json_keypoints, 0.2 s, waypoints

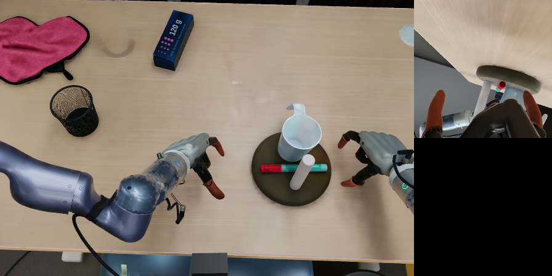R 360 -287 54, -2 62 -79, 100 -4 -6, 82, tips -9 82 134, -14 149 144, -21 86 87, -36 86 75, -51 88 65. L 320 -19 72, -17 -84 -51, 95 -1 -30, 102, tips 34 65 135, 46 154 136, 40 78 83, 51 81 67, 66 79 55. Camera 2 -4 862, 45 2 -89, 4 -100 0
{"right": {"points": [361.9, -360.9, 148.7, 309.1, -284.7, 57.1, 410.4, -289.0, 51.4], "thumb": [-8.7, 82.5, 133.7], "index": [-14.4, 149.3, 143.8], "middle": [-21.4, 86.1, 87.5], "ring": [-35.8, 86.3, 74.9], "little": [-50.9, 87.5, 64.7]}, "left": {"points": [340.8, 81.8, 133.2, 378.2, -20.2, 53.7, 262.2, -18.8, 90.6], "thumb": [34.0, 65.2, 134.6], "index": [45.6, 154.3, 135.7], "middle": [39.5, 78.2, 83.4], "ring": [50.9, 80.6, 66.7], "little": [65.5, 78.7, 54.6]}}

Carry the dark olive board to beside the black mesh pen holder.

{"right": {"points": [362.5, -353.3, 139.0, 310.6, -277.0, 47.6, 409.9, -281.1, 41.9]}, "left": {"points": [337.5, 55.3, 118.8, 373.4, -47.2, 40.2, 259.4, -45.3, 76.8], "thumb": [34.1, 64.3, 134.9], "index": [45.6, 154.4, 135.7]}}
